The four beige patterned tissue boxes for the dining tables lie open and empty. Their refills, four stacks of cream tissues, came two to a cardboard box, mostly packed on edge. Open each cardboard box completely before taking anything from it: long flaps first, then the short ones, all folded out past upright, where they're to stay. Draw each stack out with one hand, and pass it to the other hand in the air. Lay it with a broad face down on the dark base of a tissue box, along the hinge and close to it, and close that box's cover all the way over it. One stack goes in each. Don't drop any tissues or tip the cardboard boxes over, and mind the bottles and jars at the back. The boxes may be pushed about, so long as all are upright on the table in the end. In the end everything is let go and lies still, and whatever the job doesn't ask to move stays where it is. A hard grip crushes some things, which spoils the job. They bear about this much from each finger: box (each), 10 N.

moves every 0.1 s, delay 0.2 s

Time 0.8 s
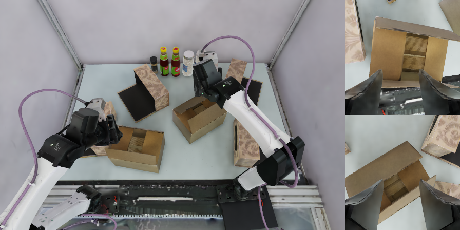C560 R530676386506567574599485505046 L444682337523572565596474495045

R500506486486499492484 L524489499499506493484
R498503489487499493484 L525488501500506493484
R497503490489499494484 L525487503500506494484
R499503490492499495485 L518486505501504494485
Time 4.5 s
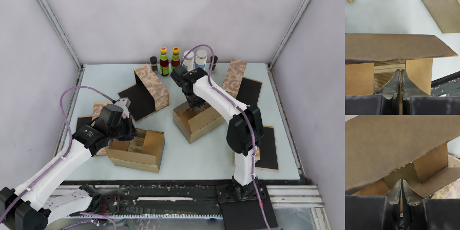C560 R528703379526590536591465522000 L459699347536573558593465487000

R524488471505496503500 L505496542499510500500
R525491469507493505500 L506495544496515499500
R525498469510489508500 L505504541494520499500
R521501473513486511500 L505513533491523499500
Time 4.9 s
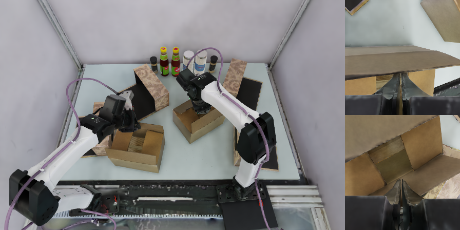C560 R535700370524589539591466523000 L461699360538575554592465485000

R517509478514484513500 L504525521488526500500
R514515482515483513500 L503531514487527500500
R497512506515483513500 L499520489488524500500
R482508527515482512500 L494506466490520499500
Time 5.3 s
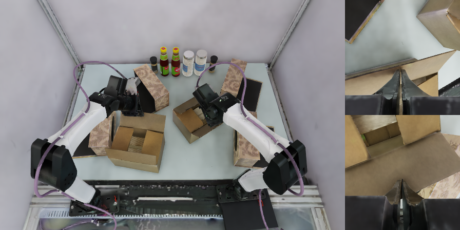C560 R543702358510586550591472530000 L463704373547579539588462471000

R469501546515482512500 L491492449491517499500
R466502551515482512500 L490484444493516498500
R467503549514483512500 L488482440492515499500
R468503548515483512500 L487486437491514499500
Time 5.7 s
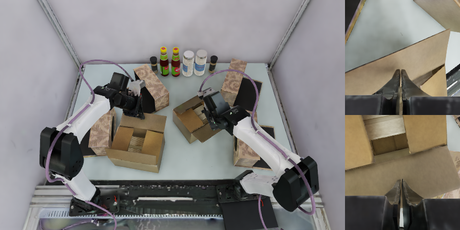C560 R539704365494580559589478539000 L463705367553581525582459460000

R468505547516482512500 L487490437489514500500
R468508547516482512500 L487493435488513500500
R470503543513486510500 L488495435487514500500
R472496540511490507500 L488496433487514500500
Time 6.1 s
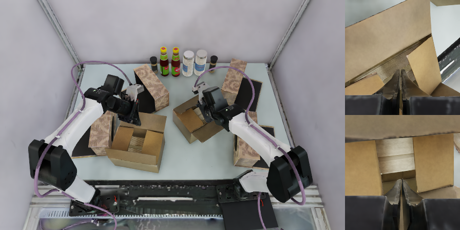C560 R531707377478573565586482549000 L460699355556581517577457452000

R474483537509493505500 L489501433488514500500
R475469539509495504500 L489506432488514500500
R474462541509496504500 L490505437489511499500
R475467538507496503500 L491503442491508499500
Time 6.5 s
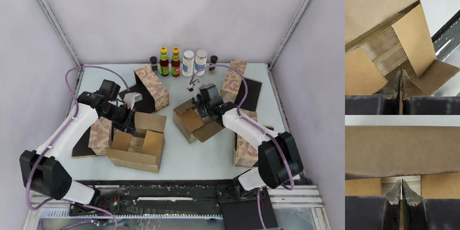C560 R525708386472570566584484552000 L457697341556582507572455448000

R477481534503499497500 L491503443492501497500
R477491531501501491500 L490507440492494496500
R476500530500504485500 L490511438491486493500
R479506530500507481500 L492514441491480492500
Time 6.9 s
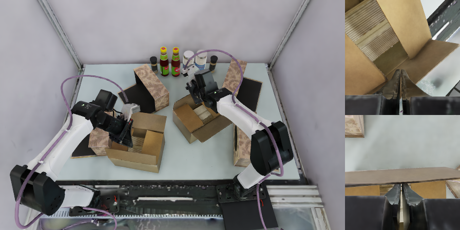C560 R517700398472567569584482552000 L455698328557582503571453447000

R486514528500510479500 L495522451491476490500
R492520526500512478500 L497530459490475490500
R498527520500513477500 L500518485490479491500
R501530517500514478500 L502501508491484493500
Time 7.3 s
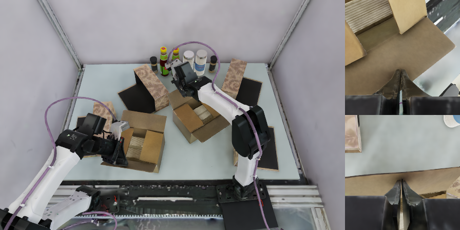C560 R508704407488571569581468548000 L452702312562578513575446462000

R510511500501512481500 L504489530494488494500
R518491485501510485500 L504488538495491495500
R524474471502508488500 L503488541498493495500
R525466465504508490500 L502490541499494495500
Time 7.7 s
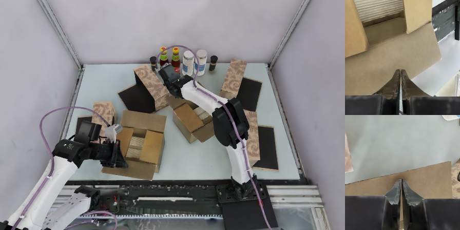C560 R507713409508574567577453543000 L452703317562576517578441478000

R526462460505507491500 L502491540499494495500
R526466456504507491500 L502491540499494495500
R521477469503506494500 L502494527499496496500
R522484471502506493500 L501493524499496496500
